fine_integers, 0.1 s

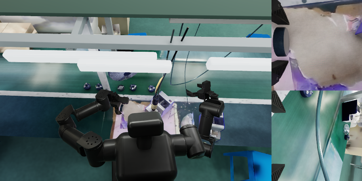R 488 -451 156, 77 29 -57, 37 -93 2, 108. L 405 131 28, 4 -21 -98, -93 35 -12, 82. Camera -128 41 1204, 51 -3 -86, -8 -100 -1
48807,-45062,15624,-26036,-5141,-13751,10780,40510,13094,2839,17198,-25095,3089,8176

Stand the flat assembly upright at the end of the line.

48807,-45062,15624,-26036,-5141,-13751,10780,40937,13830,2691,16423,-23958,4349,8244
